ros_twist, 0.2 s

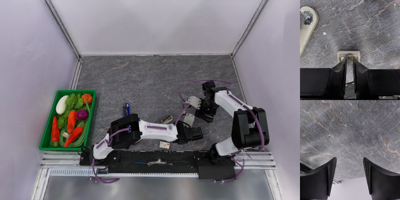R 233 -298 53, 4 4 -100, 94 -33 2, 62. L 128 -133 27, 52 -18 -83, -34 -94 -2, 11. Camera -161 14 954, 48 2 -87, 1 -100 -2

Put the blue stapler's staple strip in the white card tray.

right_twist: {linear: {x: 0.000, y: 0.000, z: 0.000}, angular: {x: 0.00, y: 0.00, z: 0.00}}
right_gripper: {position: 0.062}
left_twist: {linear: {x: -0.001, y: -0.017, z: 0.000}, angular: {x: 0.00, y: 0.00, z: 0.00}}
left_gripper: {position: 0.010}
